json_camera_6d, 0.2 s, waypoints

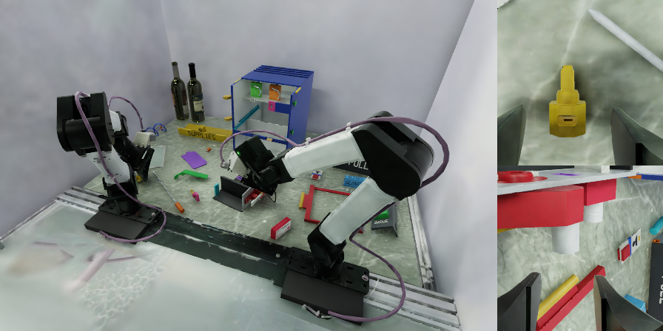R 69 46 845, -2 3 100, 39 -92 3, 31. L -406 36 1000, 15 50 85, 95 18 -27, 54. Camera 627, 0 -82 -58
{"right": {"position": [0.069, 0.046, 0.845], "rotation": [-0.921, -0.391, -0.011, 0.390, -0.920, 0.033], "gripper": 0.031}, "left": {"position": [-0.406, 0.036, 1.000], "rotation": [0.286, -0.848, 0.446, 0.947, 0.179, -0.267], "gripper": 0.054}}

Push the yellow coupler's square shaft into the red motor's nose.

{"right": {"position": [0.069, 0.046, 0.845], "rotation": [-0.921, -0.388, -0.010, 0.388, -0.921, 0.034], "gripper": 0.031}, "left": {"position": [-0.407, 0.036, 1.000], "rotation": [0.285, -0.846, 0.451, 0.949, 0.181, -0.260], "gripper": 0.054}}
